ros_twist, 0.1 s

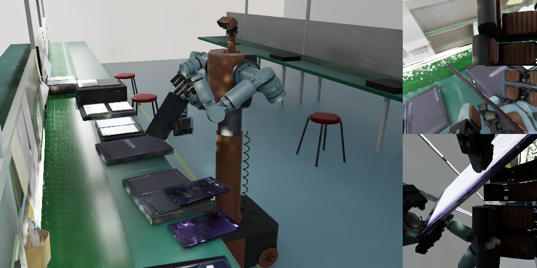R 347 22 214, 47 42 78, 10 -90 42, 6, tips -72 -81 100, -70 -102 106, -42 -97 93, -14 -82 62, 5 -92 52. L 319 34 357, 73 23 -65, 15 -97 -18, 57, tips -75 73 109, -83 140 115, -60 153 113, -12 83 62, 8 92 52. Base. Camera 982 1874 858, -37 -86 -34, -92 39 0

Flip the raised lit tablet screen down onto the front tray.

right_twist: {linear: {x: 0.000, y: 0.000, z: 0.000}, angular: {x: 0.00, y: 0.00, z: 0.00}}
right_gripper: {position: 0.000}
right_thumb: {thumb_x: 0.000, thumb_y: 0.000, thumb_z: 0.000}
right_index: {index_x: 0.000, index_y: 0.000, index_z: 0.000}
right_middle: {middle_x: 0.000, middle_y: 0.000, middle_z: 0.000}
right_ring: {ring_x: 0.000, ring_y: 0.000, ring_z: 0.000}
right_little: {little_x: 0.000, little_y: 0.000, little_z: 0.000}
left_twist: {linear: {x: 0.083, y: -0.009, z: -0.135}, angular: {x: 0.01, y: 0.03, z: 0.01}}
left_gripper: {position: 0.058}
left_thumb: {thumb_x: 0.000, thumb_y: 0.000, thumb_z: 0.000}
left_index: {index_x: 0.000, index_y: 0.000, index_z: 0.000}
left_middle: {middle_x: 0.000, middle_y: 0.000, middle_z: 0.000}
left_ring: {ring_x: 0.000, ring_y: 0.000, ring_z: 0.000}
left_little: {little_x: 0.000, little_y: 0.000, little_z: 0.000}
cmd_vel: {linear: {x: 0.000, y: 0.000}, angular: {z: 0.00}}
